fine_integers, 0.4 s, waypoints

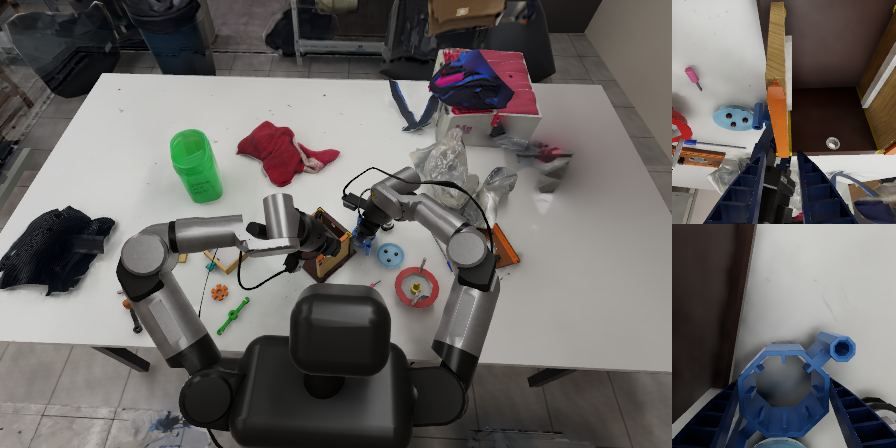R 505 -88 37, 13 23 -96, 86 -52 -1, 71. L 408 4 150, 38 -37 -85, 68 73 -1, 26. Camera -130 -32 1051, 55 3 -83, 5 -100 0
50500,-8786,3687,-25961,-14667,-3512,7079,40790,352,15023,9508,24292,-2853,2647

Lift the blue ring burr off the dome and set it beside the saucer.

50572,-8934,3470,-26008,-14680,-3488,3036,40809,352,15005,9507,24278,-2855,2750
